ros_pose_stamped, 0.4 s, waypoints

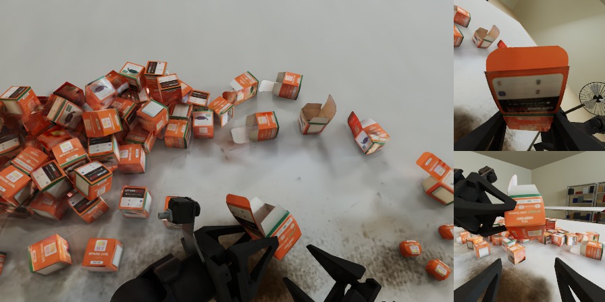R 432 -43 144, 70 70 17, 71 -70 -2, 59. L 464 25 191, 52 -84 -17, -55 -48 69, 47. Camera 361 88 579, 53 -5 -84, -4 -100 4
right_pose: {position: {x: 0.4323, y: -0.0428, z: 0.1441}, orientation: {x: -0.599, y: -0.243, z: -0.702, w: 0.299}}
right_gripper: {position: 0.0592}
left_pose: {position: {x: 0.4642, y: 0.0249, z: 0.1910}, orientation: {x: 0.758, y: -0.094, z: 0.405, w: 0.503}}
left_gripper: {position: 0.0469}

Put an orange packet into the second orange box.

right_pose: {position: {x: 0.3940, y: -0.1468, z: 0.1225}, orientation: {x: -0.700, y: -0.304, z: -0.595, w: 0.250}}
right_gripper: {position: 0.0609}
left_pose: {position: {x: 0.4677, y: 0.0360, z: 0.1609}, orientation: {x: 0.751, y: -0.370, z: 0.361, w: 0.411}}
left_gripper: {position: 0.0405}
